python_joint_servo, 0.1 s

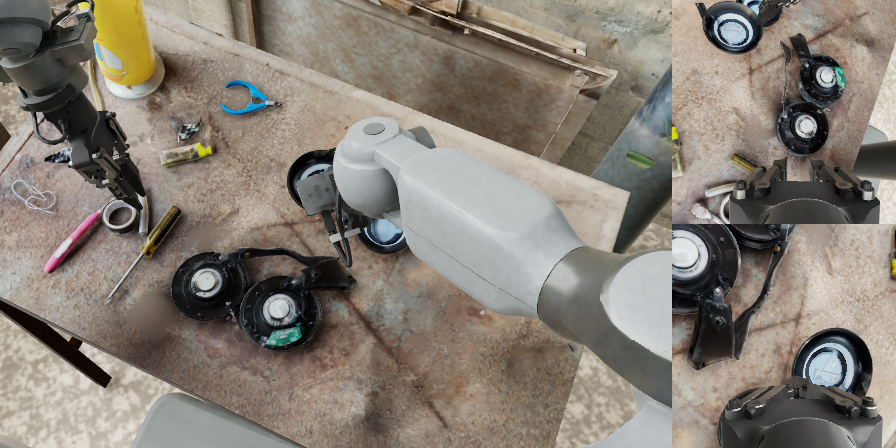R joints 35 57 -91 93 12 -14 -42, 538 -39 60, 24 24 -94, 67 65 34, 2. L joints -73 -58 136 -99 -91 19 46, 405 187 171, -14 -41 -90, -88 -37 30, 25. Camera 102 -208 960, 41 16 -90, 36 -93 0
right.servo_j([0.604, 1.002, -1.587, 1.618, 0.205, -0.238, -0.740])
right.gripper.move(0.002)
left.servo_j([-1.277, -1.008, 2.381, -1.723, -1.588, 0.333, 0.795])
left.gripper.move(0.025)

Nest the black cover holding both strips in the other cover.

right.servo_j([0.613, 0.964, -1.601, 1.634, 0.190, -0.218, -0.737])
right.gripper.move(0.000)
left.gripper.move(0.026)
